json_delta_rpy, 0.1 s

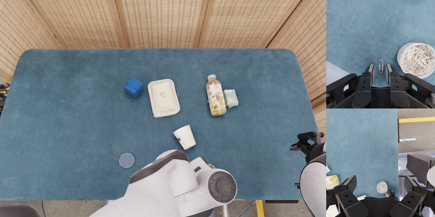R 334 -358 299, -2 0 -100, -100 1 2, 85. L 268 -147 27, 0 0 -100, 61 -79 0, 21. Camera 256 -14 853, 36 3 -93, 8 -100 0

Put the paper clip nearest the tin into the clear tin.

{"left": {"position": {"x": 0.2, "y": 0.5, "z": -0.9}}}
